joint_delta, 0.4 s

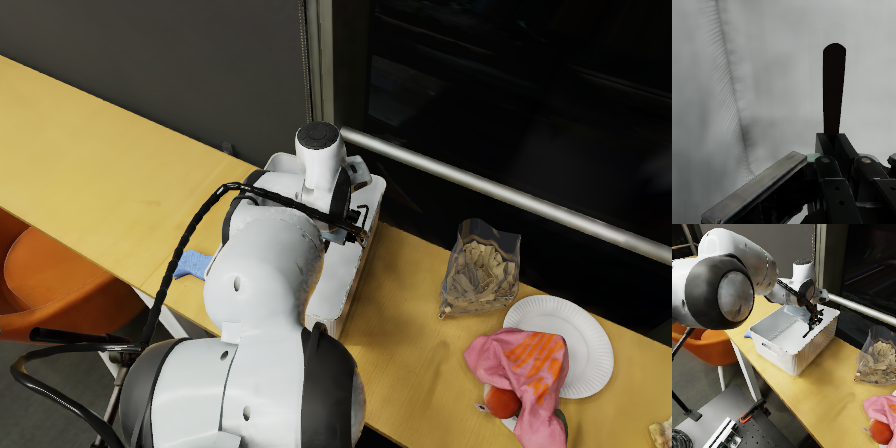R joints 25 56 -9 -70 6 137 15, 762 249 95, 18 2 -98, -2 100 1, 10. Camera 231 -3 918, 53 24 -81, 41 -91 -1

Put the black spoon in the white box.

R499573495580498505523491
